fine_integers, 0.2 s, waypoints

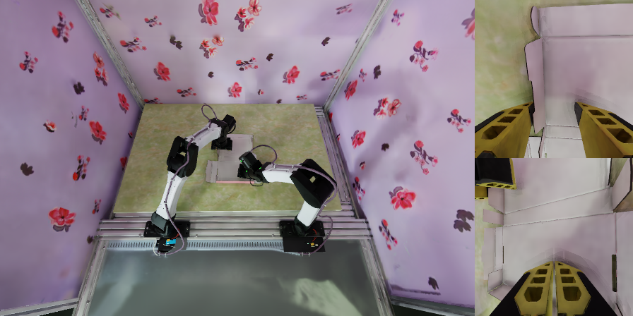R 288 -38 15, 43 35 -83, 0 -92 -39, 0. L 430 70 16, 16 2 -99, -3 -100 -3, 55. Camera -165 -5 951, 50 -1 -87, 0 -100 1
28750,-3779,1533,-26796,1293,-6091,0,43011,7014,1577,-31060,544,-2533,5524

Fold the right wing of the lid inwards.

28168,-4114,750,-27041,1288,-5796,0,42445,8339,1678,-30263,473,-2432,5558
